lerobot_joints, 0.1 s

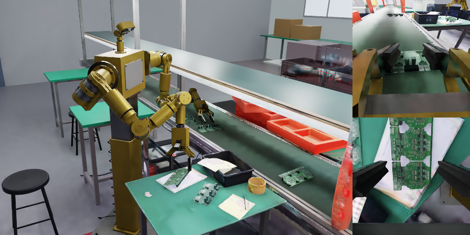R joints -44 69 62 -91 21 129 130, 456 -347 22, 10 -27 -96, -99 7 -12, 89. L joints -84 -92 36 -100 107 -93 -94, 431 332 51, 56 -76 -34, -80 -60 1, 46. Camera 940 -1737 853, -32 88 -34, 94 34 0
{"right_j1.pos": -43.7, "right_j2.pos": 68.9, "right_j3.pos": 62.2, "right_j4.pos": -91.1, "right_j5.pos": 20.8, "right_j6.pos": 129.2, "right_j7.pos": 129.6, "right_grip.pos": 98, "left_j1.pos": -84.5, "left_j2.pos": -92.2, "left_j3.pos": 35.9, "left_j4.pos": -100.0, "left_j5.pos": 107.3, "left_j6.pos": -93.3, "left_j7.pos": -93.8, "left_grip.pos": 51}

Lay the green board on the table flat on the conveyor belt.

{"right_j1.pos": -39.5, "right_j2.pos": 69.3, "right_j3.pos": 59.9, "right_j4.pos": -90.0, "right_j5.pos": 19.7, "right_j6.pos": 130.7, "right_j7.pos": 126.3, "right_grip.pos": 54, "left_j1.pos": -84.5, "left_j2.pos": -92.2, "left_j3.pos": 35.9, "left_j4.pos": -100.0, "left_j5.pos": 107.3, "left_j6.pos": -93.3, "left_j7.pos": -93.8, "left_grip.pos": 52}
